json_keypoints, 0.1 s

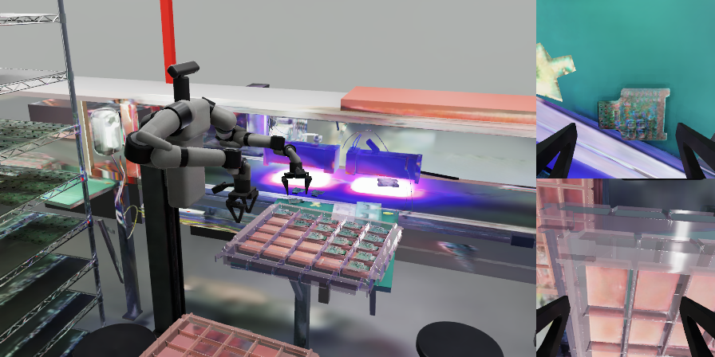R 307 -186 140, 2 -3 -100, 1 100 -3, 89. L 355 312 44, 13 -23 -96, -88 -48 -1, 80. Camera 909 -1596 833, -32 88 -34, 94 34 0
{"right": {"points": [304.5, -182.8, 260.0, 306.9, -240.4, 141.5, 308.0, -131.5, 138.7]}, "left": {"points": [339.8, 339.2, 159.7, 311.4, 287.7, 43.7, 399.6, 335.5, 44.2]}}

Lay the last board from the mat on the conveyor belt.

{"left": {"points": [338.9, 339.3, 154.3, 309.9, 287.5, 38.5, 398.3, 336.4, 38.5]}}
